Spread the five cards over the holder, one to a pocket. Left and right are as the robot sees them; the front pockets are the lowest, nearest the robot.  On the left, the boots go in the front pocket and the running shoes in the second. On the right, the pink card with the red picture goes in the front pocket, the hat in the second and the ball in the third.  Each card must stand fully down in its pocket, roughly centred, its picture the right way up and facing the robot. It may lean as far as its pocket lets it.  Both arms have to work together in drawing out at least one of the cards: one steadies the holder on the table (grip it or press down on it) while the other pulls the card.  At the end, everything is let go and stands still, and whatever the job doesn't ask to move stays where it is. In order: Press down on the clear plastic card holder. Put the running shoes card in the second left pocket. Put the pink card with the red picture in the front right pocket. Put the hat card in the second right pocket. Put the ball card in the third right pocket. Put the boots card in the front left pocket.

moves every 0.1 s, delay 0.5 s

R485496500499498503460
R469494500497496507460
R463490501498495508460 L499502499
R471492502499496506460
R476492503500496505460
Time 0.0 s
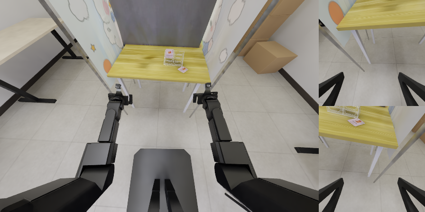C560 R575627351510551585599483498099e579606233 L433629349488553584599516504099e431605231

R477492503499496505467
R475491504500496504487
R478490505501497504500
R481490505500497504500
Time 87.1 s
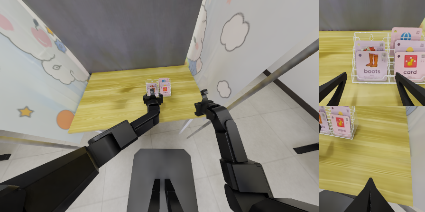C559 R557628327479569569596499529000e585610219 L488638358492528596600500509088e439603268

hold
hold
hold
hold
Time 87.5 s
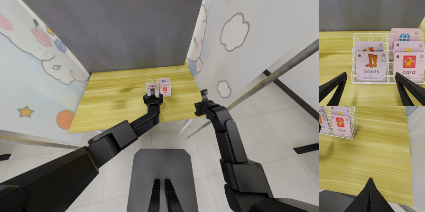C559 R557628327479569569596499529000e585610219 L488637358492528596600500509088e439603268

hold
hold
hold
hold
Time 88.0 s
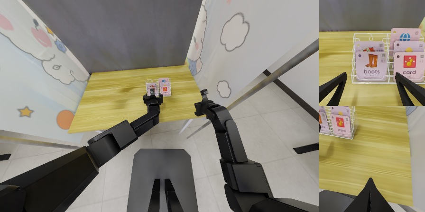C559 R557628327479569569596499529000e585610219 L488637358492528596600500509088e439603268

done
